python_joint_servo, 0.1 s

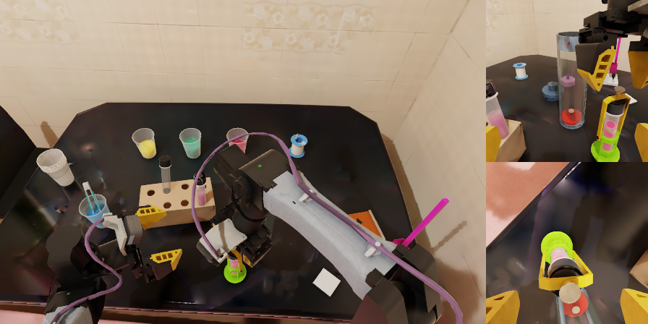R joints 42 98 92 -77 -15 -97, 221 5 175, -10 27 -96, 66 74 14, 68. L joints 15 48 11 31 74 5, 228 145 195, 51 -86 -3, -86 -51 2, 93. Camera -61 -31 788, 64 4 -77, 7 -100 0
right.servo_j([0.725, 1.719, 1.608, -1.350, -0.268, -1.687])
right.gripper.move(0.068)
left.servo_j([0.255, 0.836, 0.187, 0.536, 1.288, 0.091])
left.gripper.move(0.093)

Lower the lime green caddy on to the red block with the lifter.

right.servo_j([0.726, 1.692, 1.626, -1.353, -0.280, -1.684])
left.servo_j([0.236, 0.879, 0.159, 0.653, 1.307, 0.069])
